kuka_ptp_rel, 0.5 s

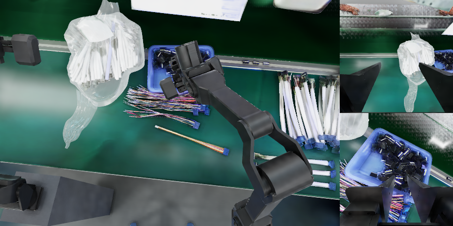R joints 28 106 68 -16 10 -6, 420 -120 65, 58 12 -80, 45 -87 20, 29. L joints -1 70 73 -44 0 -1, 352 304 271, 74 -2 -67, -1 -100 1, 86. Camera 28 -102 738, 36 4 -93, 11 -99 0

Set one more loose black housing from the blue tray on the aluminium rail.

R: PTP_REL {A1 -0.38, A2 1.80, A3 -0.42, A4 2.40, A5 -0.21, A6 -0.22}
R: GRIP(28.2)
L: GRIP(86.0)
